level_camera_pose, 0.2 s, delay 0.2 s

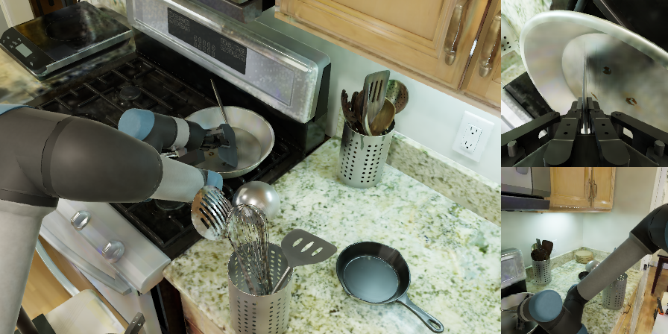R -72 862 968, 61 62 49, -77 62 17, 4. Camera 943, 0 70 72, 100 0 0
R482716492561562549423562517004

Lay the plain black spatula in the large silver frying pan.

R482716492561562549423562517034
